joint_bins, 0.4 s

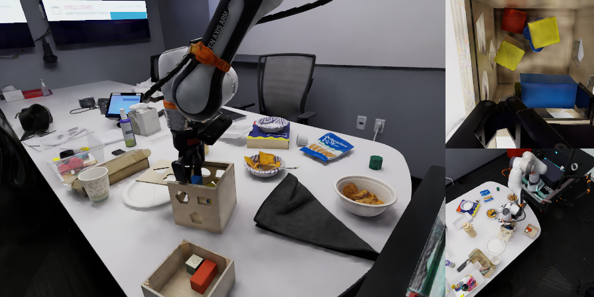R joints 13 38 8 -110 -10 149 0, 579 223 110, 0 0 -100, -44 90 0, 59. Camera 68 550 483, 68 -60 -42, -68 -73 -8

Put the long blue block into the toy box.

128 128 128 128 128 128 128 71
